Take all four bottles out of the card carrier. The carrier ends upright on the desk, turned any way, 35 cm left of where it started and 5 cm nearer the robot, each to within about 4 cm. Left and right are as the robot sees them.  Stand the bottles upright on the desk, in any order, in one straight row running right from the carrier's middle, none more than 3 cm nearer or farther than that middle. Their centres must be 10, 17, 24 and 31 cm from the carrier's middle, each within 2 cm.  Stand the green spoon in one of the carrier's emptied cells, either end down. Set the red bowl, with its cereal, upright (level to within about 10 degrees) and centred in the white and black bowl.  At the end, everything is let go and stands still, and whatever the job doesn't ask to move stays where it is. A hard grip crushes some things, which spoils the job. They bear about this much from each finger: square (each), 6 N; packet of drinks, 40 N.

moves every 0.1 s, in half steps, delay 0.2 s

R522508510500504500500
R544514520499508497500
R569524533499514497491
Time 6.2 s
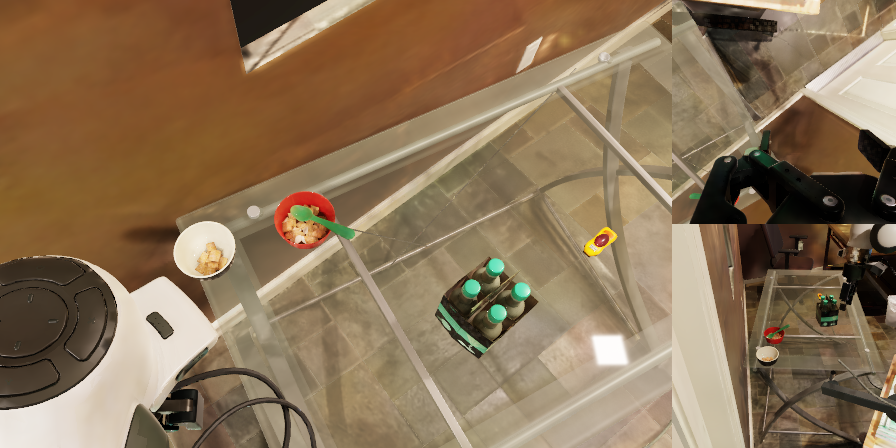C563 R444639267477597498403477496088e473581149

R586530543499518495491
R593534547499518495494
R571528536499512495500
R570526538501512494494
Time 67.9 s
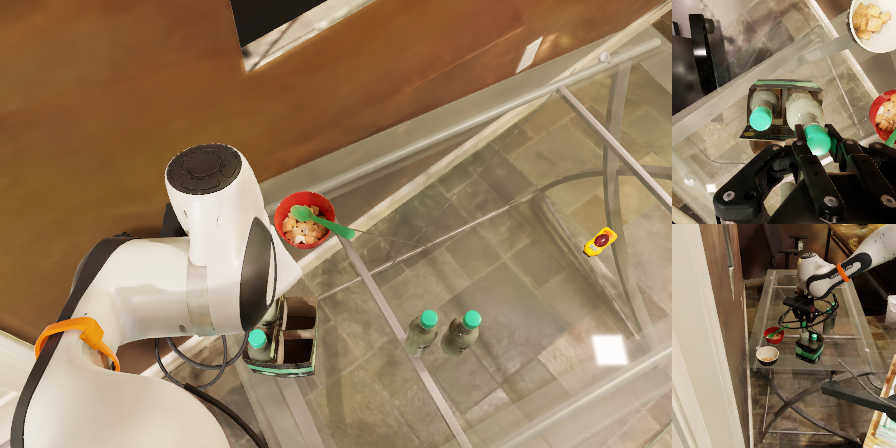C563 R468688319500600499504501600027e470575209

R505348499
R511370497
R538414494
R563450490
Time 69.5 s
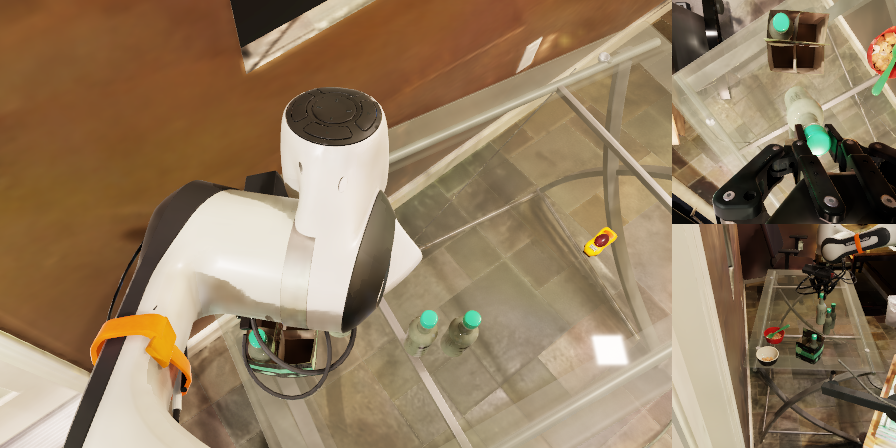C563 R498665311500600497505503600027e474572197

R540560507
R536564509507498500490
R540574511507498500490
R530560508506498501490
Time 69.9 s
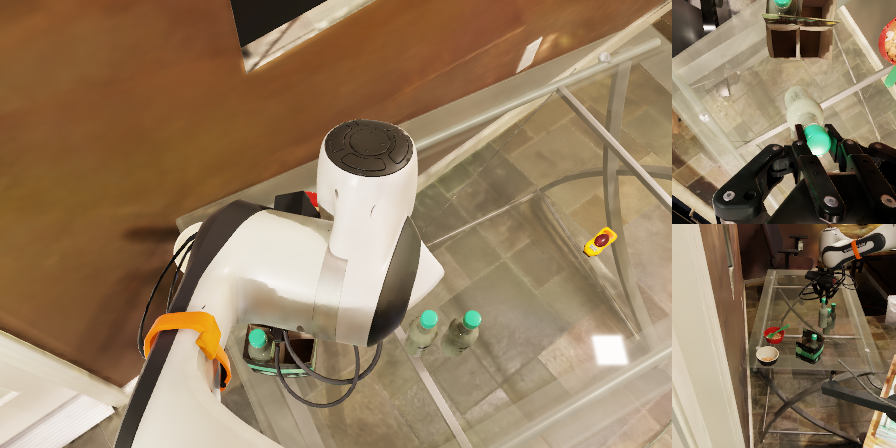C563 R505675311500600497505503600027e475573201

R533564507
R533566510
R533566510506498501490
R528566511505500503490
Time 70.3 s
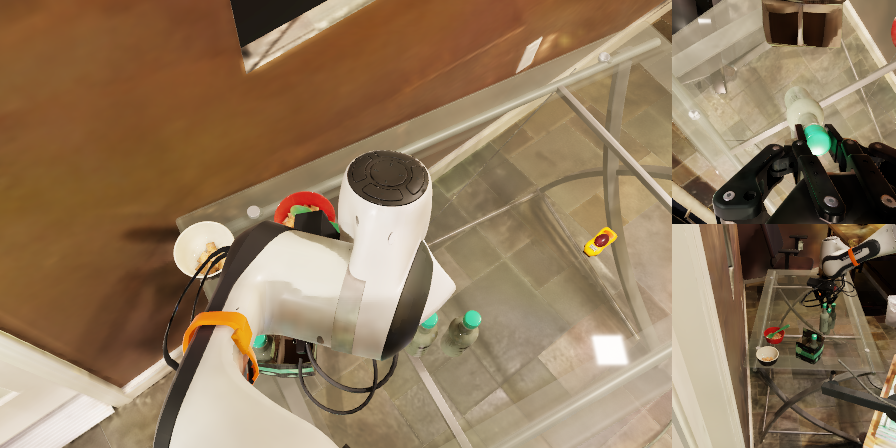C563 R510686311501600497504503600027e477574205

R521558512505500503490
R511540513507500504490
R505532512507500504490
R500526512507500504490
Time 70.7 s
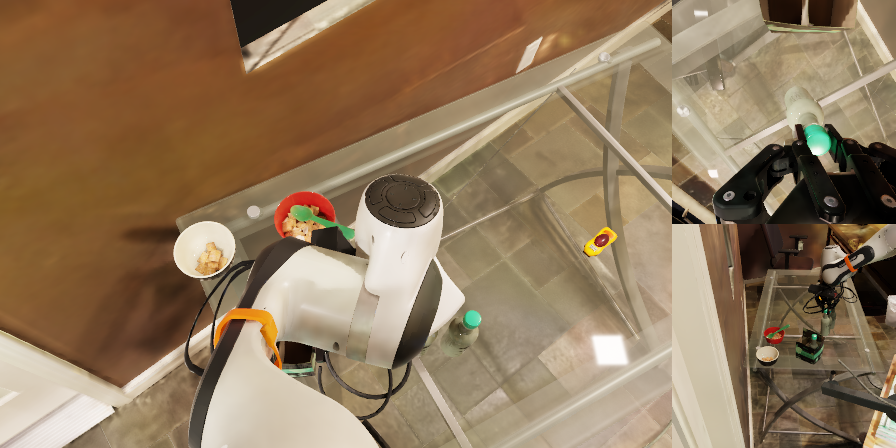C563 R515696310502600497504503600027e478576211

R498524511507500504490
R498516511507500504490
R498514511507500504490
R498512511509502505490
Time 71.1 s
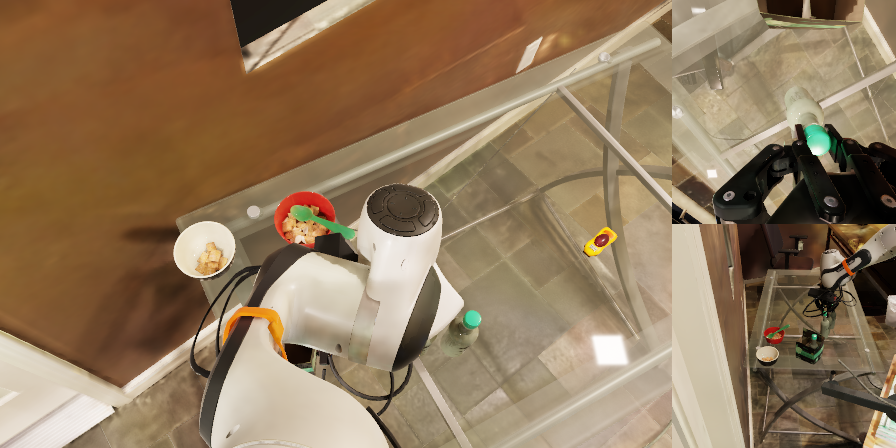C563 R516700311502600497503503600027e478577214

R498514508508502507490
R498516508506502506490
R498518508507500504490
R498512511507500504490
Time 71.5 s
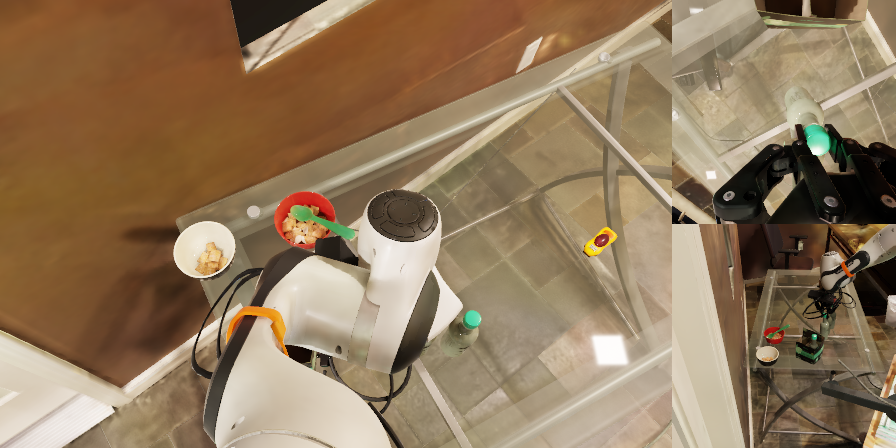C563 R516703311502600497503503600027e479577215

R497506510507500504490
R496504507507500504490
R496504507507502504490
R496504507507502504490
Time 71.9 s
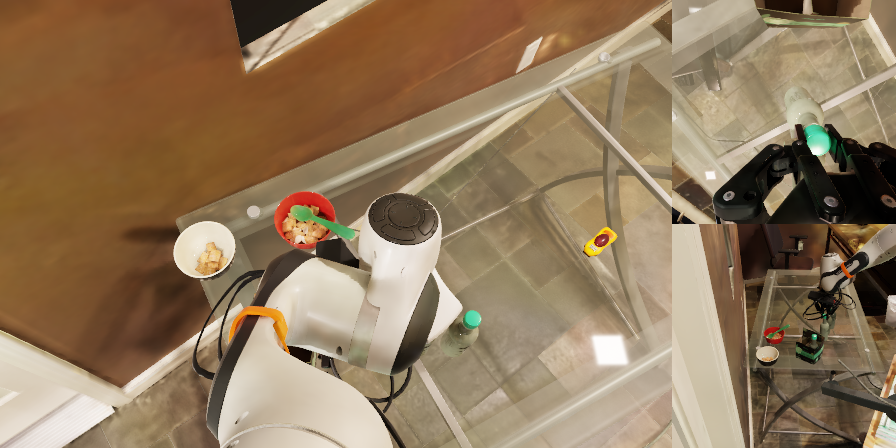C563 R516704311502600497503503600027e479578216

R496504507507502504490
R497504505
R496504502
R496504500
R496504500
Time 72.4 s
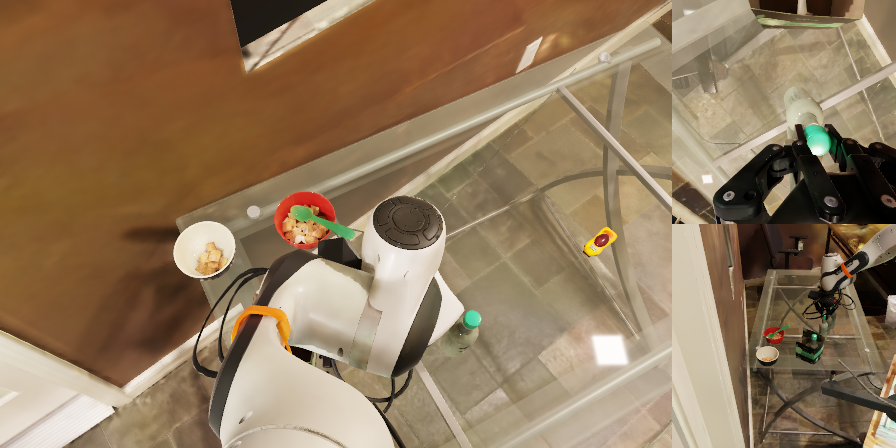C563 R516704312501600500504500600027e479578216

R496504500
R496504500499500502521
R494504499499500502521
R495504497500500500521
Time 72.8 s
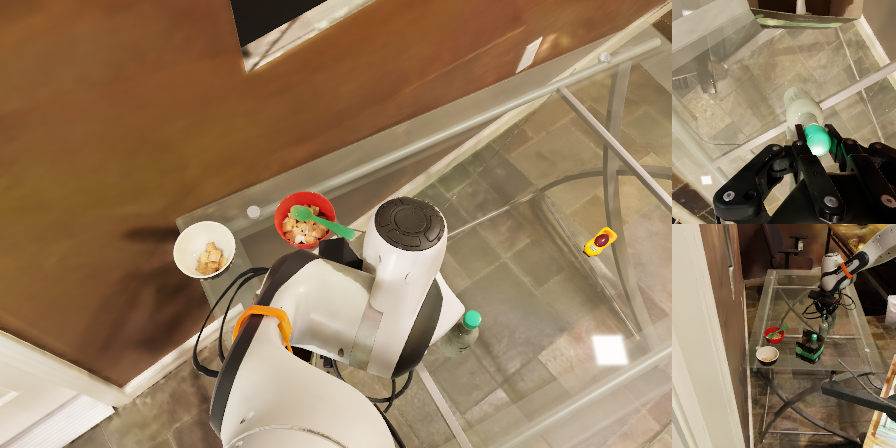C563 R516704312500600500504500600027e479578216

R498500499500500500512
hold
R503494502
R503494502
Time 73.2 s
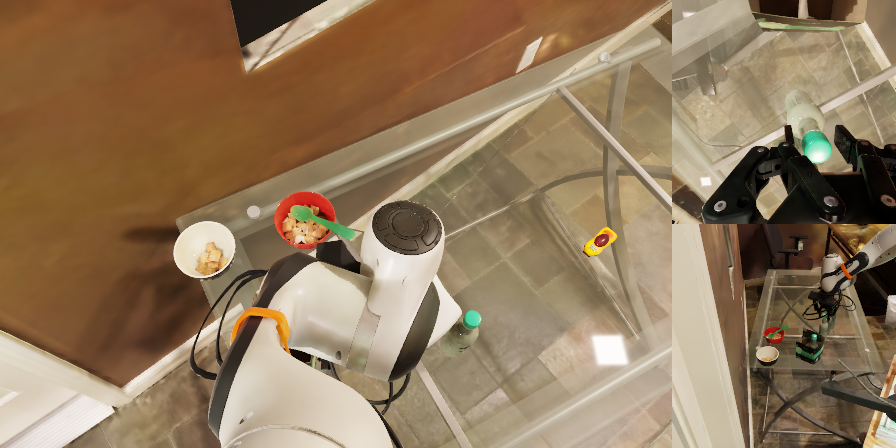C563 R515705312500600500504500600047e479578216

R501494503
R501494503
R501494503
R501494503
R502496501
R500472500
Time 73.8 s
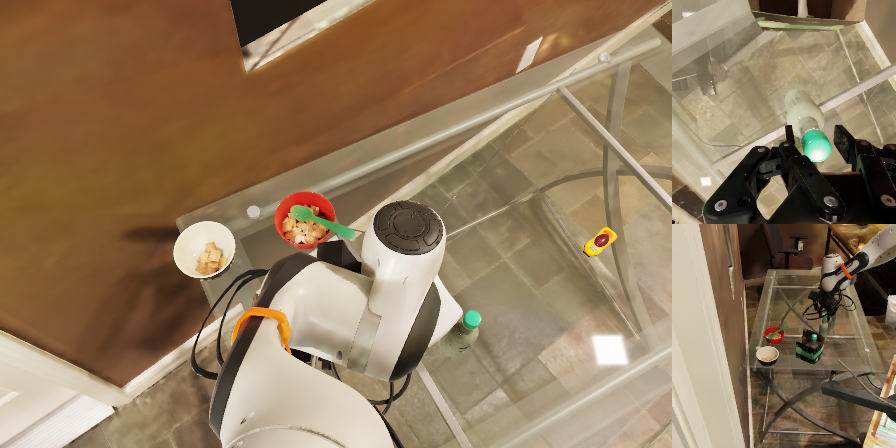C563 R516705312500600500504500600047e479578216

R499446497
R493420496
R486404492
R461420484
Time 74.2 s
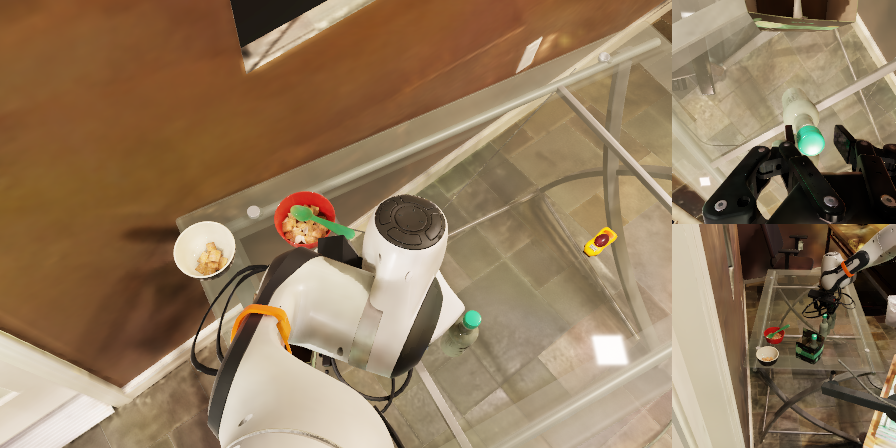C563 R516702313500600501504499600047e479577214

R438442480
R415472474
R403492472496502495500
R400504465496502495500
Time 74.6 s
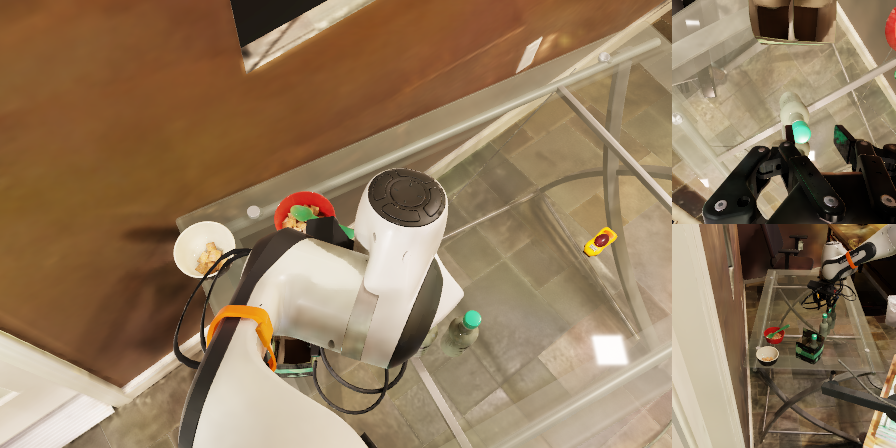C563 R510690313498600502503498600047e477575207

R427508467496502495500
R429506466
R428504468
R417504468
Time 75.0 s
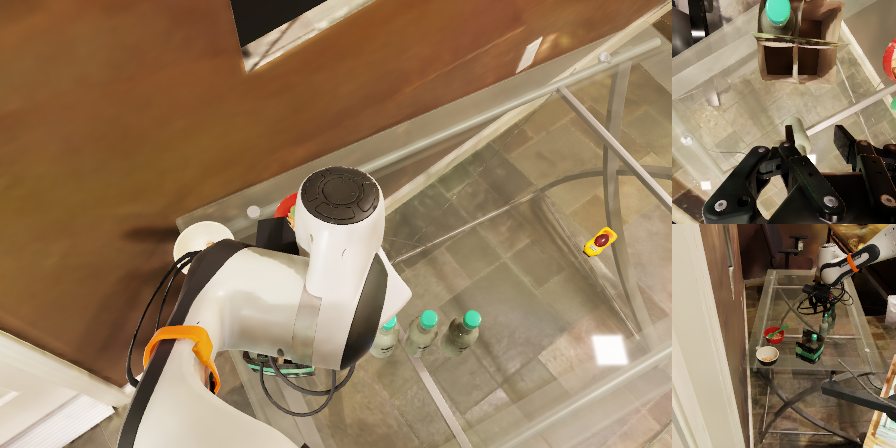C563 R496689312498600501503499600047e475574204

R434502471
R431502472499502495505
R437502473499502495505
R437504473
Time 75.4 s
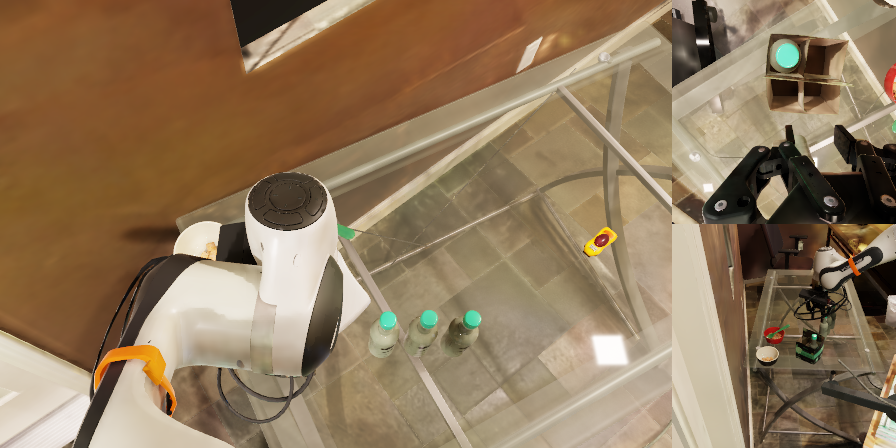C563 R484689310498600500503500600048e473573201

R443504474
R457504475
R467504477
R475502479
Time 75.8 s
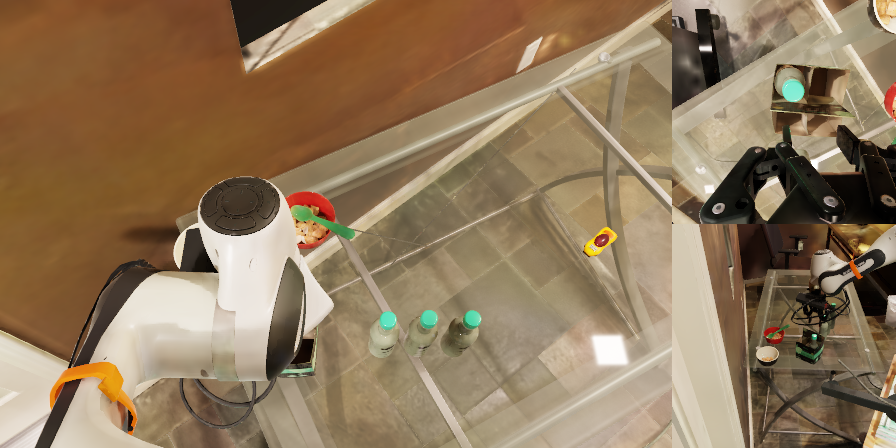C563 R475689308498600500503500600052e471573199

R479502481
R480502482
R480504482
R483504481
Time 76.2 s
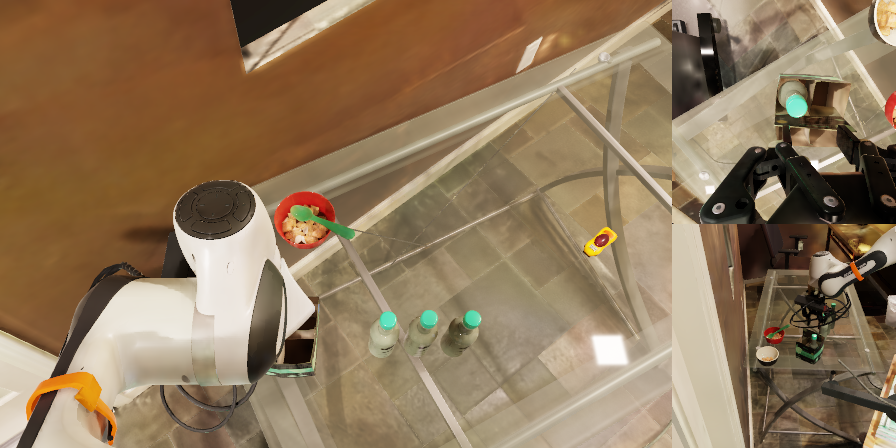C563 R470689308498600500503500600052e471572198

R483504481
R487504483
R491504483
R496504484
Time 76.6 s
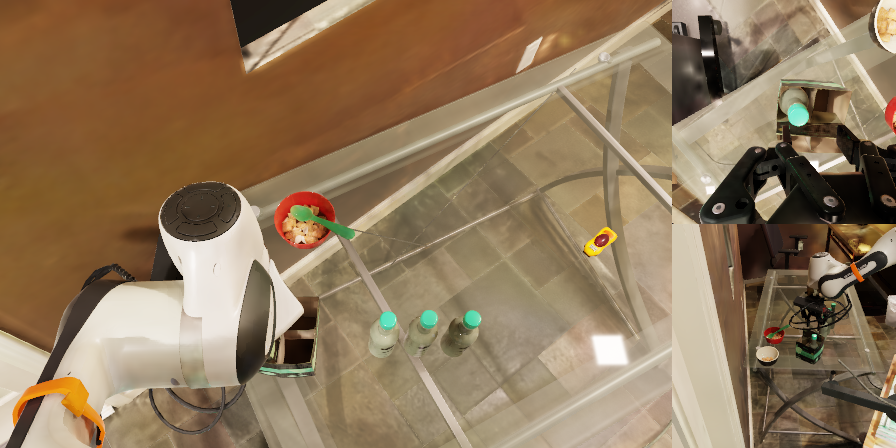C563 R467689307499600500503500600052e470572198

R499504486
R502502485
R501502487
R501502487
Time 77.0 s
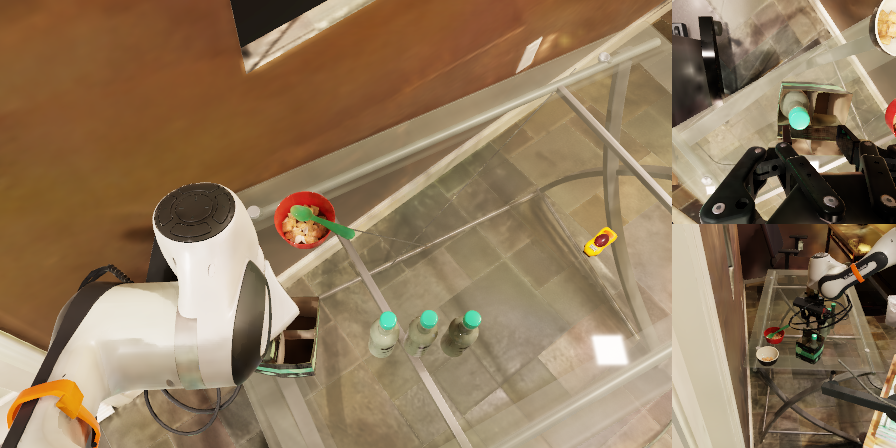C563 R466689307499600499503501600052e470572198

R501502491
R503500495
R504500500
R505500503
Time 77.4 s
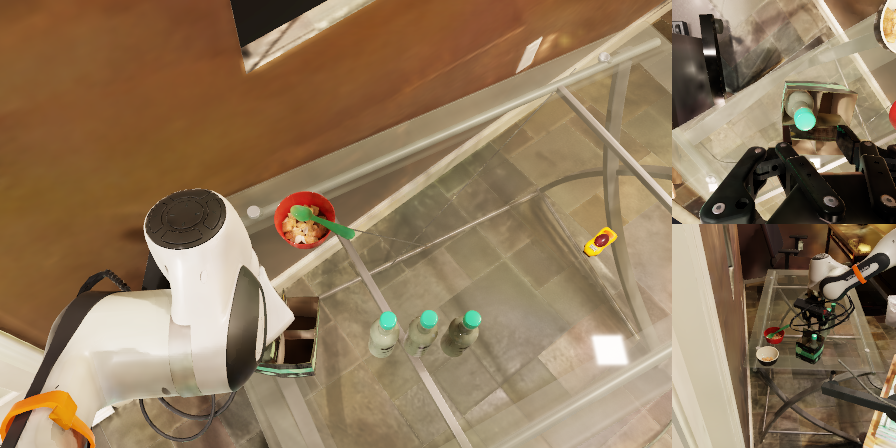C563 R466689305500600499504501600052e470572196

R502500504
R500502504
R498502503
R498502503
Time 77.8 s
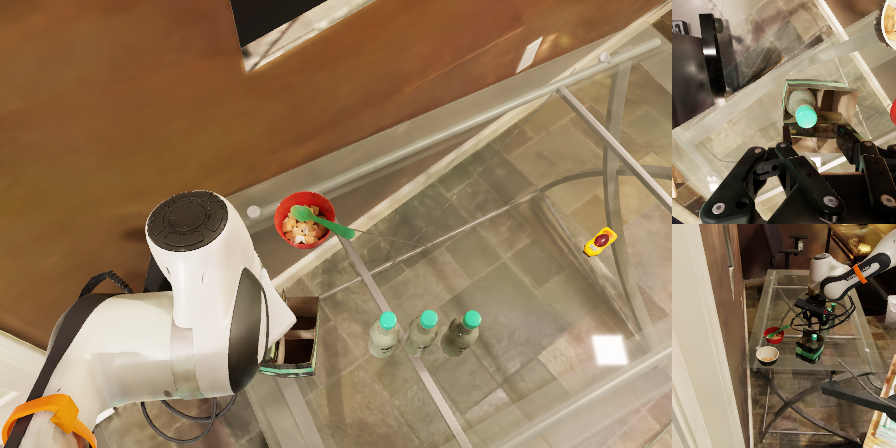C563 R467689305500600499504501600052e470572196

R500502504
R500502504
R500502504
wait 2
R501516503
R500530500
R500544500
R501554498
R501542498
R501538498
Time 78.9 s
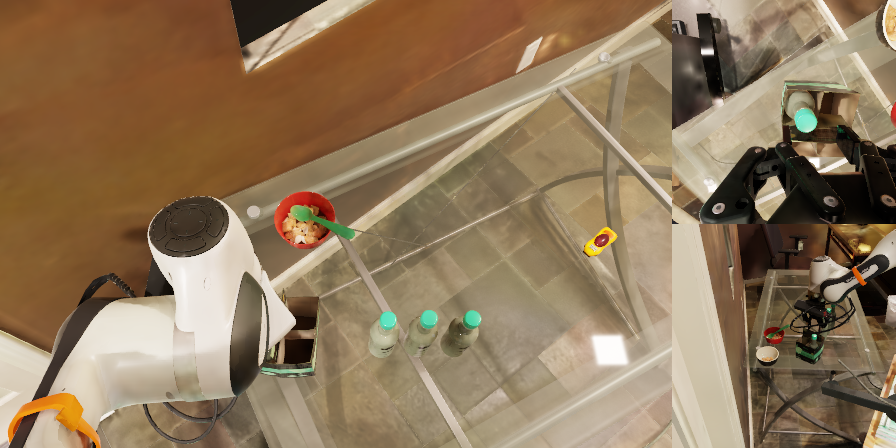C563 R466692305500600500504500600052e470572197

R503532499
R503528499
R503522499
R503520499
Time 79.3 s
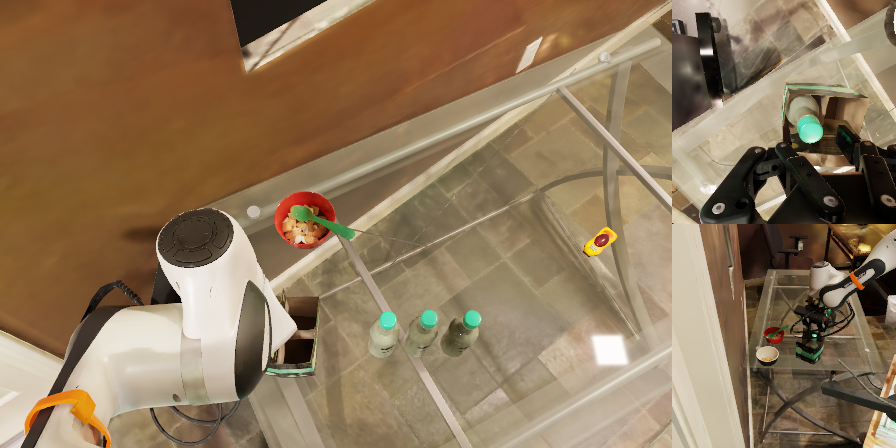C563 R466698305500600500504500600052e470573201

R503520499
R503522499
R503522499
R503522499
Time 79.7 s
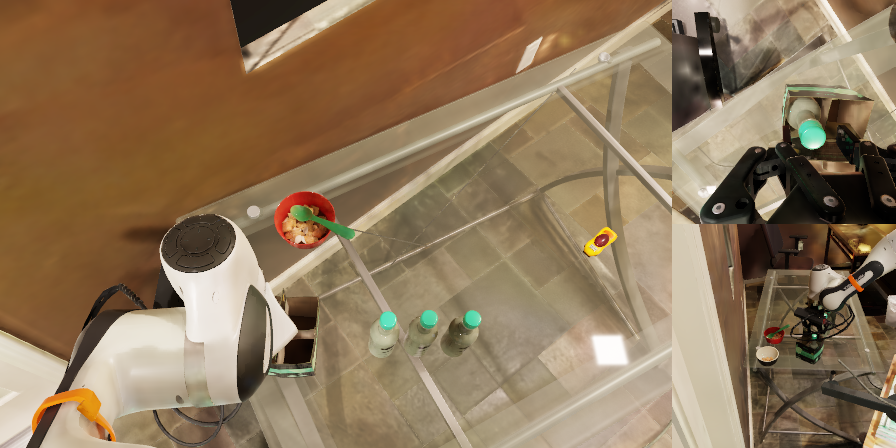C563 R466701305500600500504500600052e470573202

R503516499
R503512499
R503506499
R503504499
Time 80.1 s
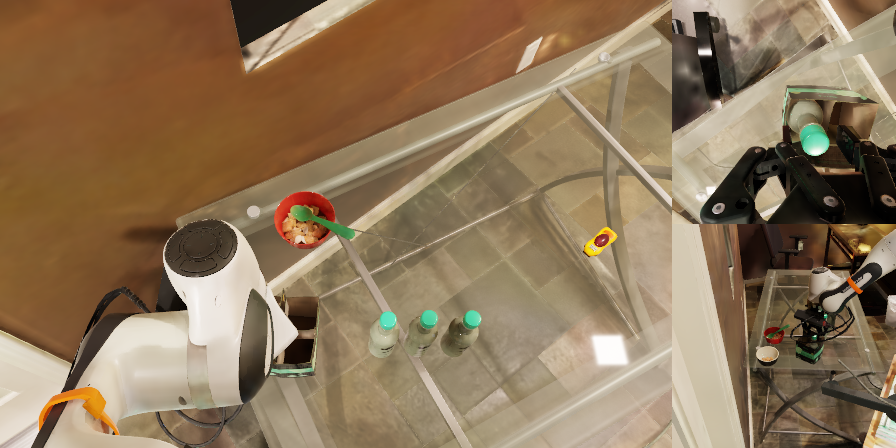C563 R466703305500600500504500600052e470573204

R503502499
R503502499
R503502499
R503502499
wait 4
R502500501502502501460
R502500501502502501460
R501500498500502500460
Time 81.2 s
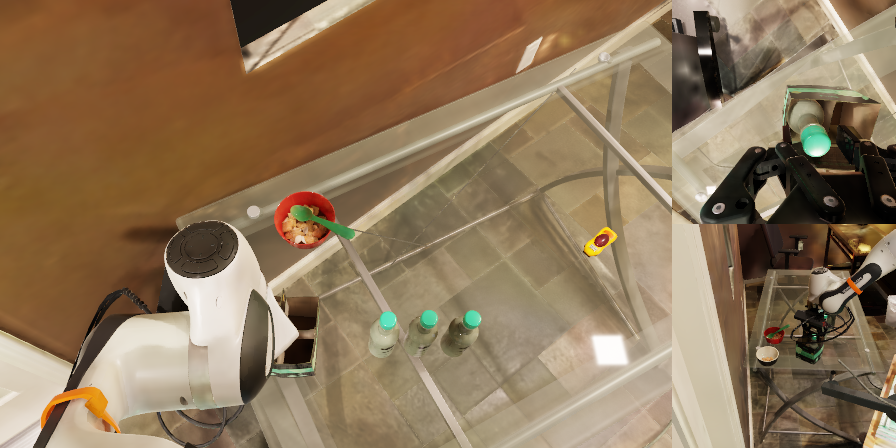C563 R466704305500600500504500600050e470574204

R499500497500500500462
R498500499500500500472
R498498499500500500474
R498498499500500500474
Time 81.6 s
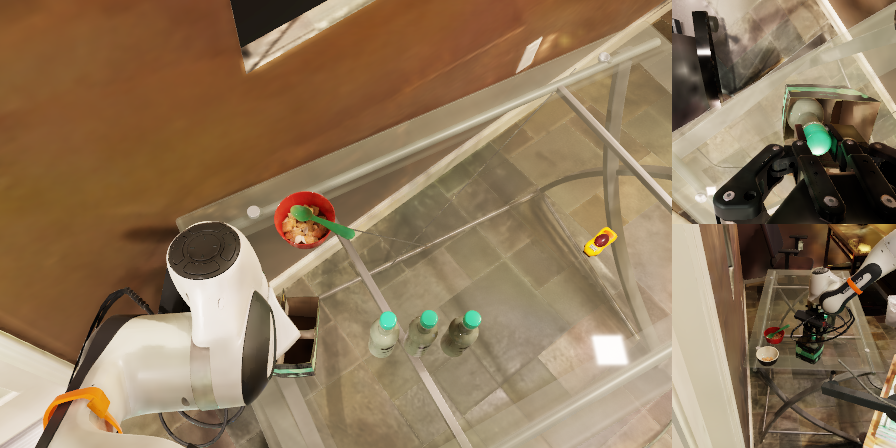C563 R467704305500600500504500600027e470574204

R498498499500500500474
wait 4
R499472497
R501446498
R502402497
R504360498
R503330499
R503316499
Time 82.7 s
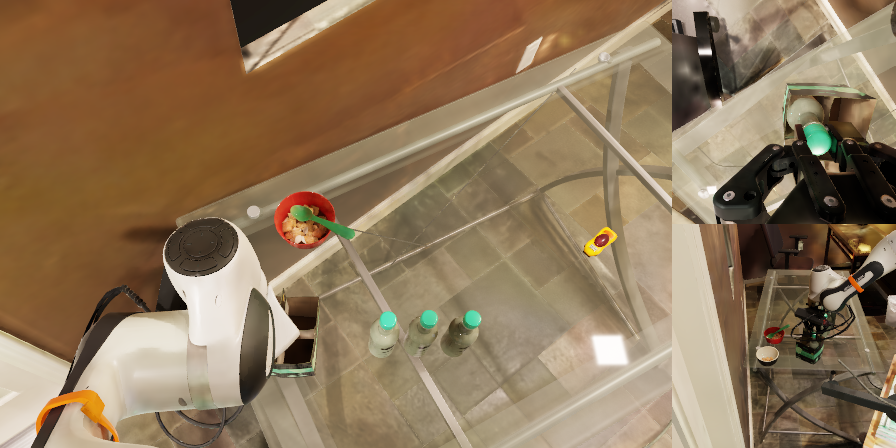C563 R467699304500600500504500600027e470573201

R501316498
R499322497
R506346501
R516368505
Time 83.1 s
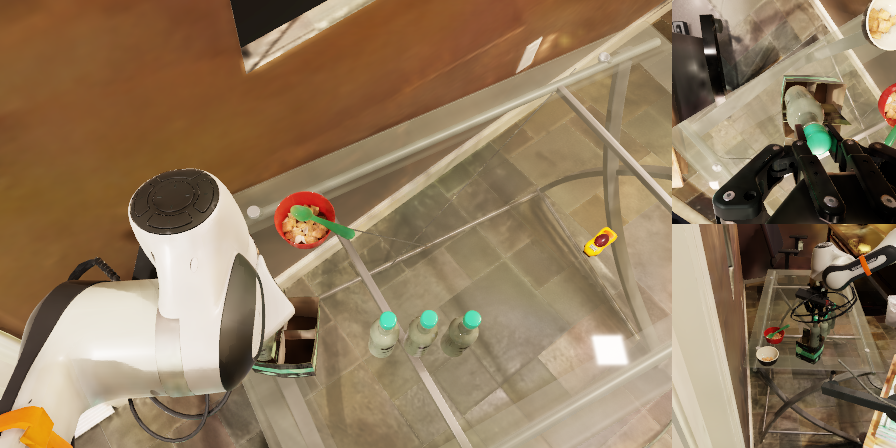C563 R467675304501600501505499600027e471572189

R543412513
R569450521
R565476519496496502490
R577494523495496501490
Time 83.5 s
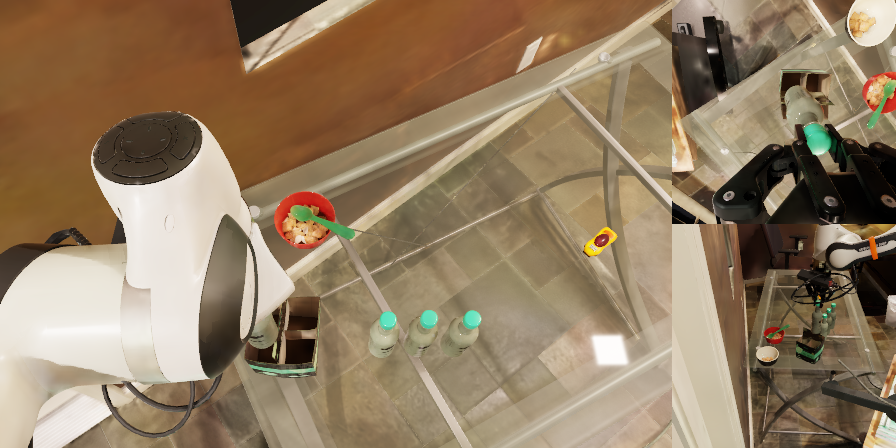C563 R470658304501600502506498600027e471572184

R580502525495494501490
R588506532495494501490
R571502529496494502490
R573508533497494501490
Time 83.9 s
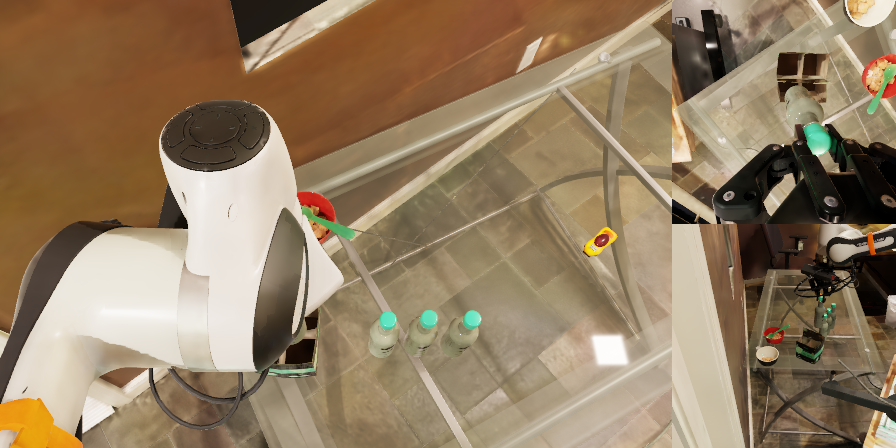C563 R481658306501600501507499600027e472572186

R574514536499494502490
R569516537500494500490
R556538535500494500490
R540560530500494500490
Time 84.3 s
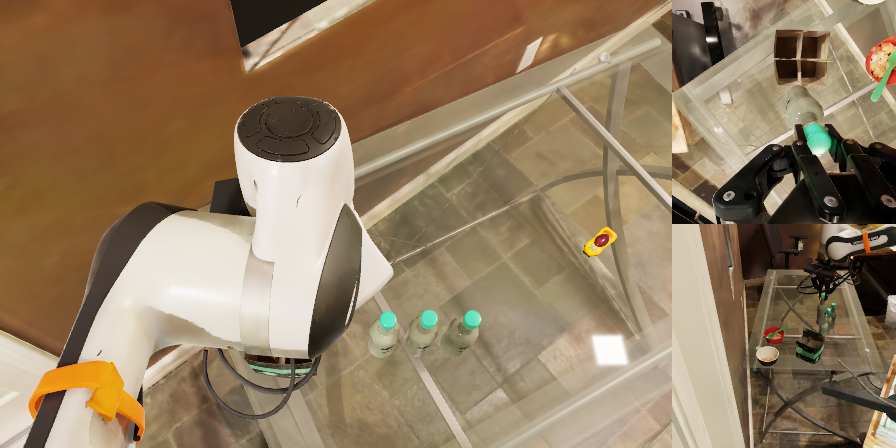C563 R492660307500600500507500600027e473572190

R526562527500494500490
R517576519500494500490
R511584513502494501490
R507590508502494501490
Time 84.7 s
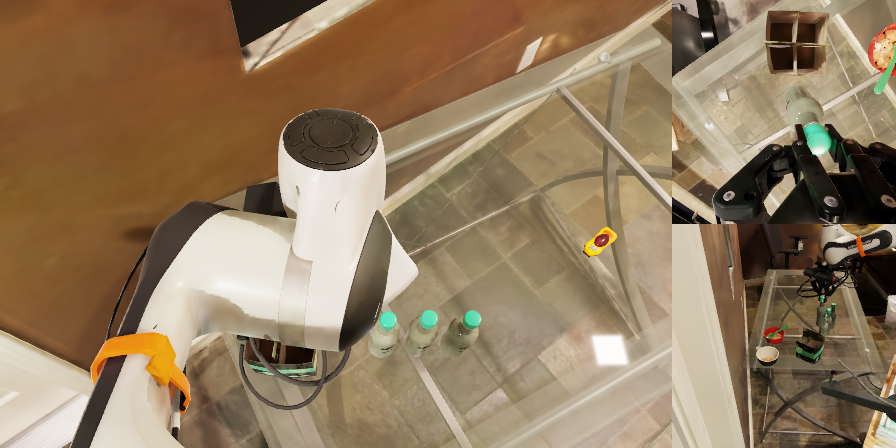C563 R498669310500600499507501600027e474572196

R506570506502494501490
R506570506502494501490
R505572507502494501490
R507574508503494502490
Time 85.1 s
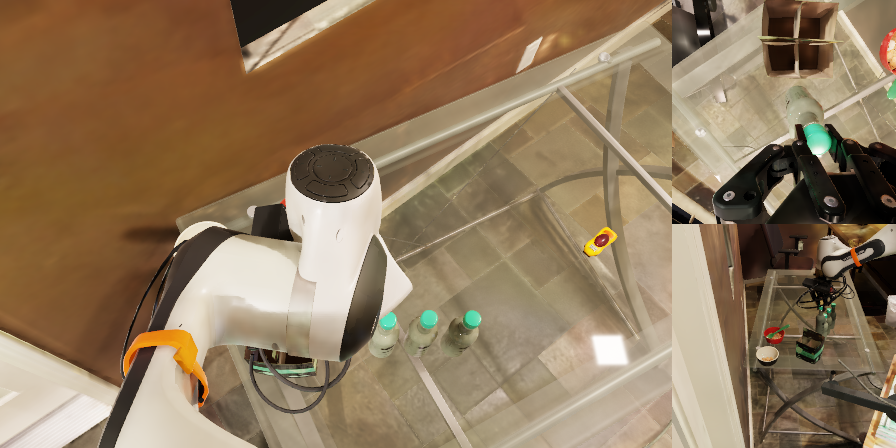C563 R498682311501600499507501600027e474573201

R505574507
R505566507
R505544507
R505534507
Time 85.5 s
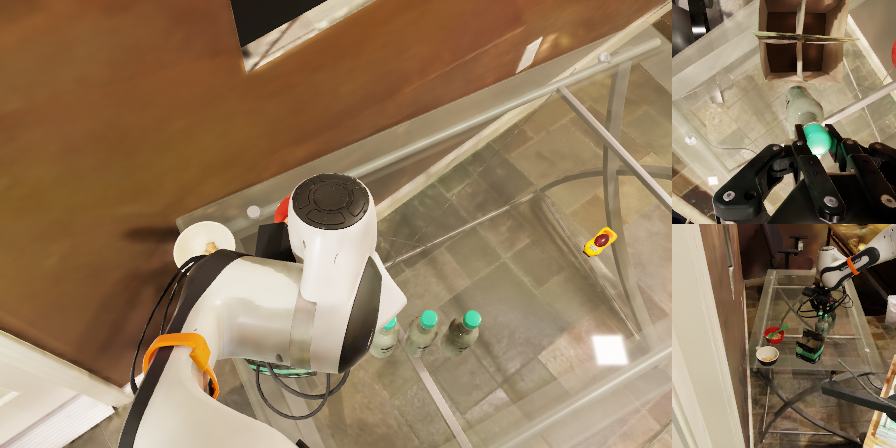C563 R498693311501600499506501600027e475574205

R504528509
R504526509
R504518509
R504516509
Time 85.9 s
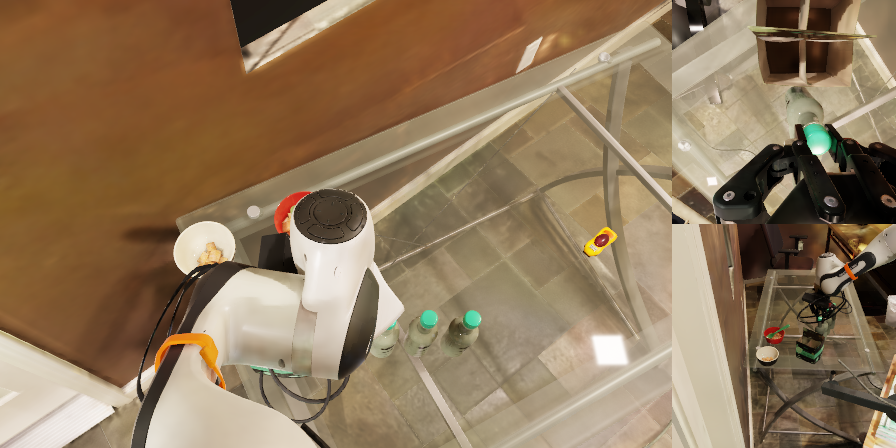C563 R498699311502600499506501600027e475575208

R504514509
R504516509
R502518508
R502518508
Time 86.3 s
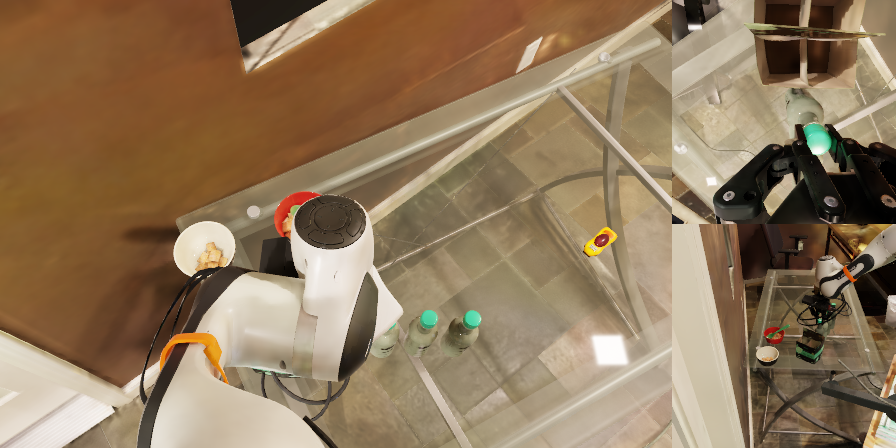C563 R498702311502600499505501600027e475575210

R502514508
R502508508
R502502508
R500502507
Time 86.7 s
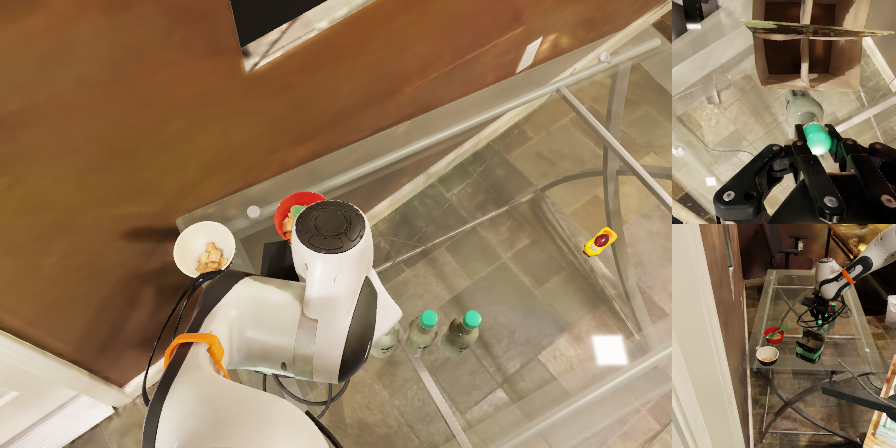C563 R498704311502600499505501600027e475576212

R500502507
R501502505
R501502505
R500502504
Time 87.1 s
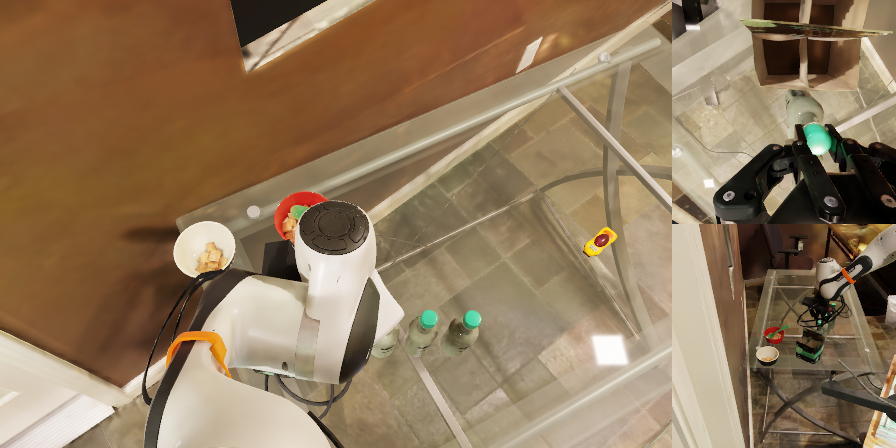C563 R498704311501600500505500600027e475576212

R498502503
R498502503
hold
hold
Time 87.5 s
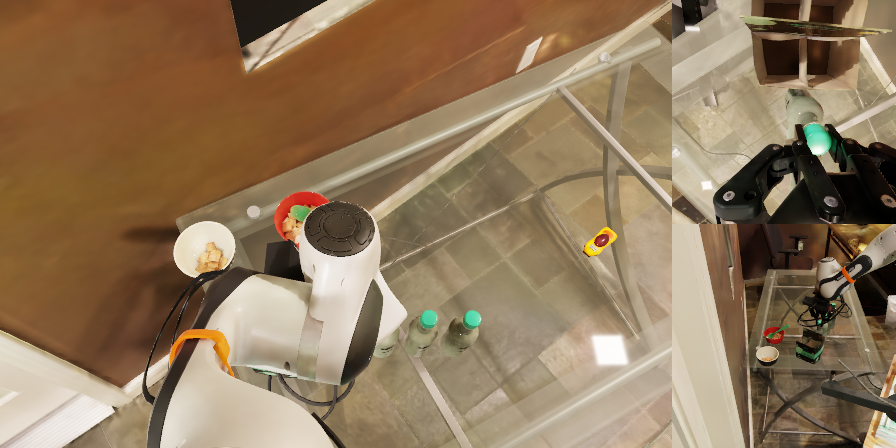C563 R499704311500600501504499600027e476576212

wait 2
R499502502498500499521
R499502502498500499521
R500502500498500499521
R500500500498502499512
hold
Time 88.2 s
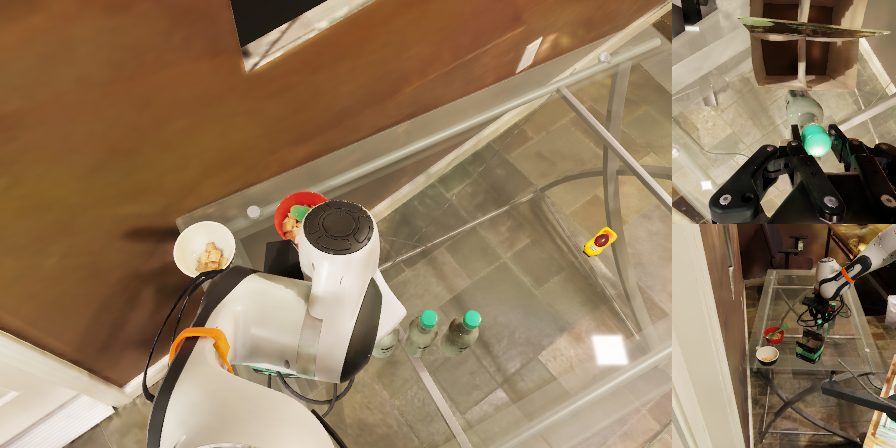C563 R498705312500600500504500600039e475576212

R501494498
R502494497
R500496496
R501496494
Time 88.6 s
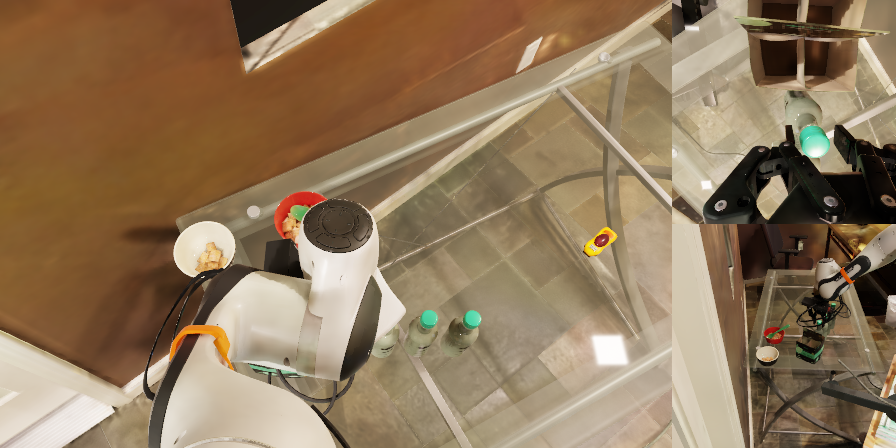C563 R498705312500600500504500600047e476576213

R501498494
R501498494
R500498496
R500496496
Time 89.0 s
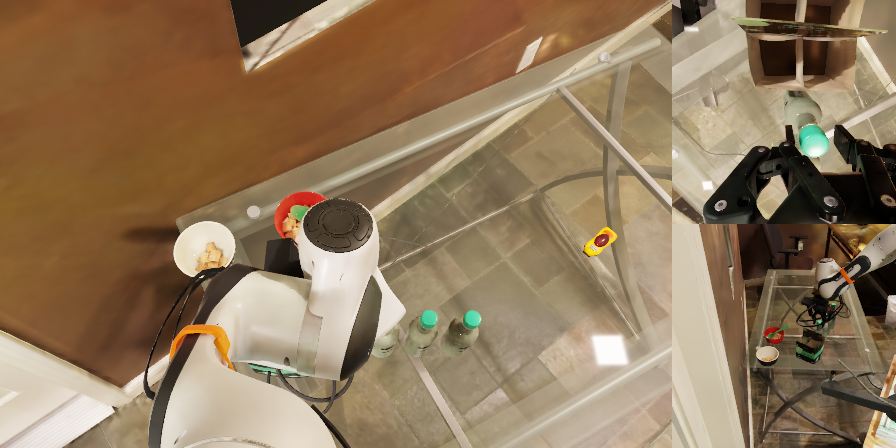C563 R499705312500600500505500600047e476576213

R500472496
R502446497
R501414505
R504394514502500501500
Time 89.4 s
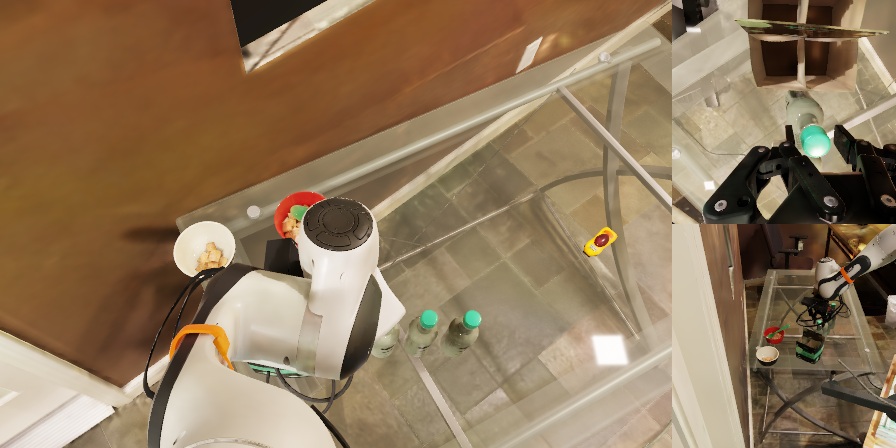C563 R498704312500600499505501600047e475576212

R504406537504506505500
R507428557507514508500
R507476576508518514500
R505514591507520516500
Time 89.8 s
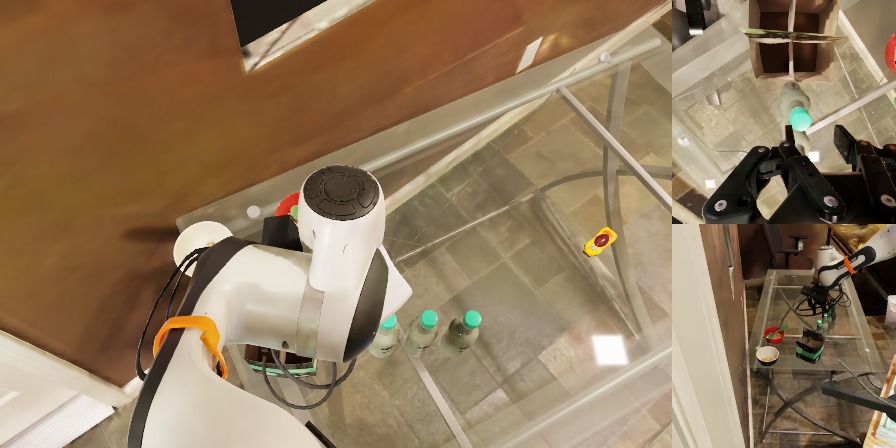C563 R499690315499600501506500600047e475575208

R506538586505518515500
R507558592505520515500
R509566597508524518500
R512566599512528519500
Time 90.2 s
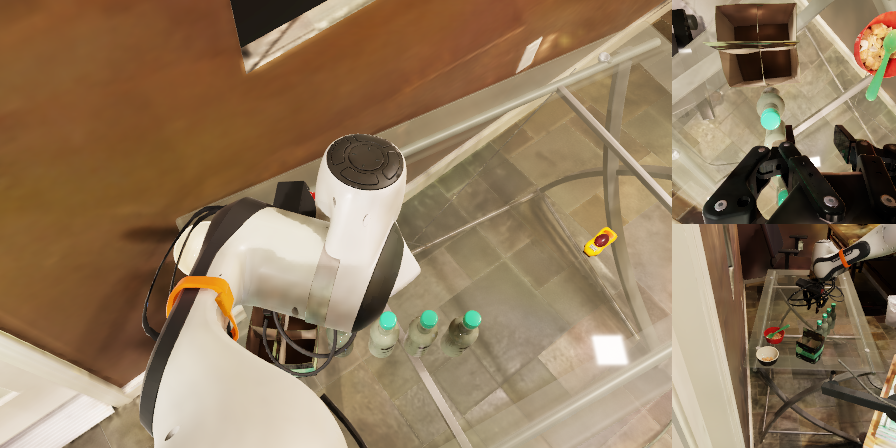C563 R499688324494600504515497599047e476576213

R516570601512528519500
R518572601513528517500
R516574601513526517500
R513558581511520513500
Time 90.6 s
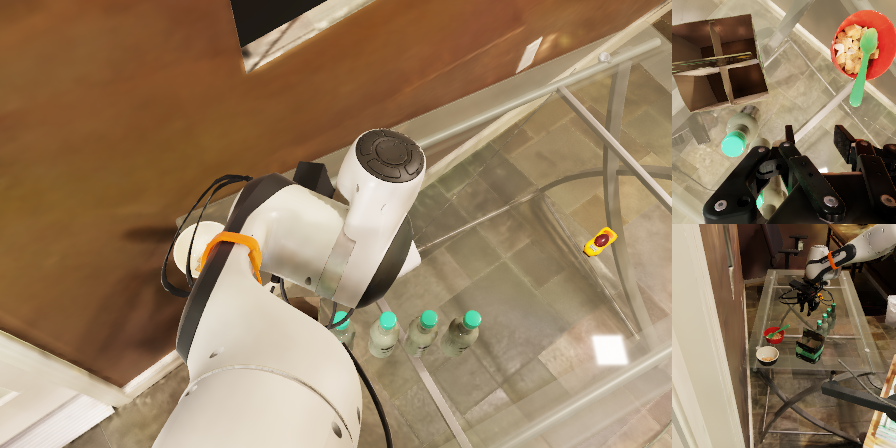C563 R500696335486599509528495596047e477581224

R511558580511520513505
R511554578511520513505
R510552575511520513500
R510550570509518512500
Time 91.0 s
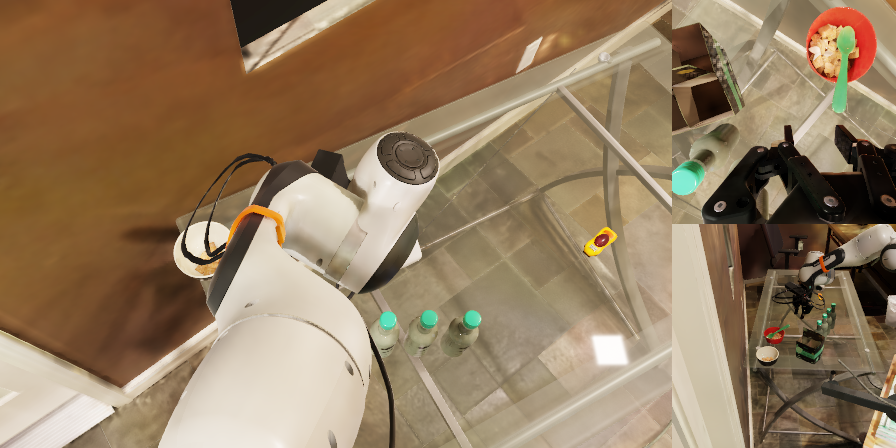C563 R501704345481597514537494593050e479587233

R510544559508514509500
R510538554508512509500
R510534547509512508500
R508530542508512507500
